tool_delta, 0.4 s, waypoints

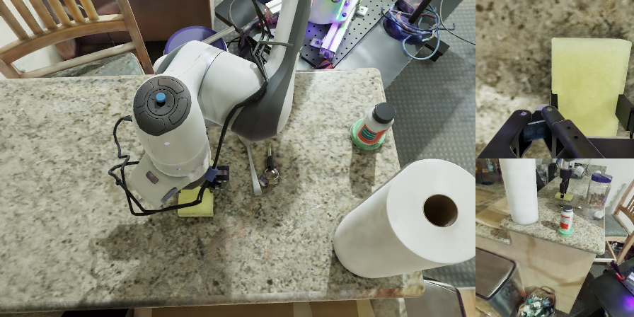R -88 717 213, 0 100 0, 100 0 2, 58. Camera 733, 0 93 36, 100 0 0

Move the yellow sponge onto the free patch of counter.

R501501499500500500528
